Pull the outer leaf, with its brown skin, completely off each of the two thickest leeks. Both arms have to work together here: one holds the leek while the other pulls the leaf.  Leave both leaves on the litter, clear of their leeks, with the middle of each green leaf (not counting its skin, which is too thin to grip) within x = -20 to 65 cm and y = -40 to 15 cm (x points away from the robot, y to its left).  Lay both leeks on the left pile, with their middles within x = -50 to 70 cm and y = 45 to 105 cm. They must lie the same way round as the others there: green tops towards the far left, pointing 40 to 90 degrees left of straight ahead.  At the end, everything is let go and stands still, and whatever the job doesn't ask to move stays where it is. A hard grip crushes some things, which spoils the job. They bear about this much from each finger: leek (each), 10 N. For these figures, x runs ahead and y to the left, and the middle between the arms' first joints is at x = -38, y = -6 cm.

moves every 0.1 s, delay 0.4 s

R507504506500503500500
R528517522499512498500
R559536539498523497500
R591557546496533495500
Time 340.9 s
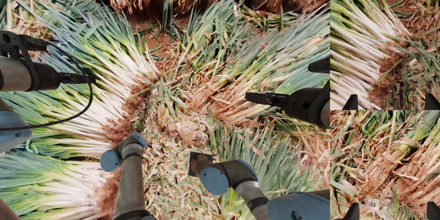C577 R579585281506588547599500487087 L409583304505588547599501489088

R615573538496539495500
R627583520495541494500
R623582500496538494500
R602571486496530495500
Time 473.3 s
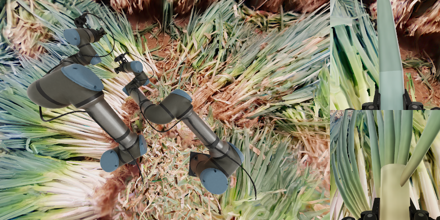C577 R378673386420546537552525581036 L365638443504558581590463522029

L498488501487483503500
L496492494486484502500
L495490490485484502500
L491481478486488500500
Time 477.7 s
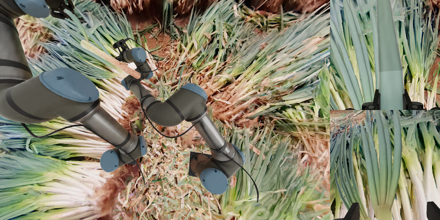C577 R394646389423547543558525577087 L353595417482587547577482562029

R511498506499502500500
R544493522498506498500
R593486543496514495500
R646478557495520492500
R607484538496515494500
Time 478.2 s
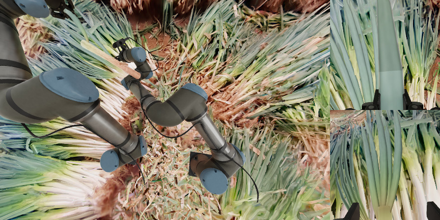C577 R394646389423546543558525577087 L353595417482587547577482562029

R635483533495518493500
R677481525492524491500
R658482521494521493500
R668482500493522493500
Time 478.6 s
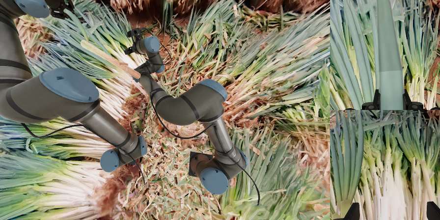C577 R435639405436554555574524563087 L353595417482587547577482562029

R699486476490526491500
R675487476491523492500
R667488452491523493500
R680495423488526493500
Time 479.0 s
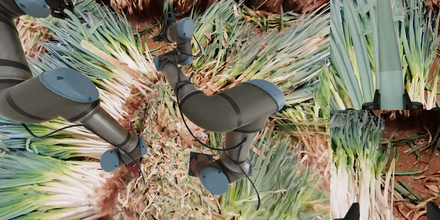C577 R486634412455563563588521542087 L353595417482587547577482562029

R658494430490523494500
R634498416490520494500
R630503397489521495500
R612501409491519496500
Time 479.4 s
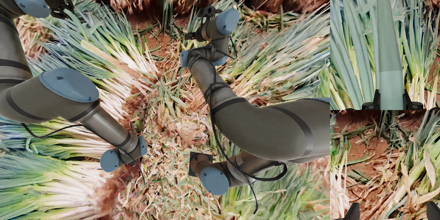C577 R560629394486576563599514506087 L353595417482587547577482562029

R584503414492516497500
R573507412491515497500
R580507396490517497500
R544505436494511498500
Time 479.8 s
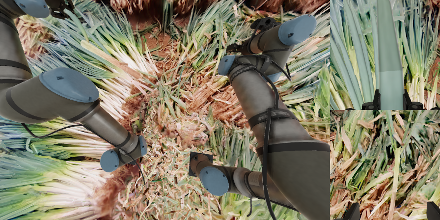C577 R608628360507584554597506479087 L353595417482587547577482562029

R518504472498505499500
R505502493
hold
hold
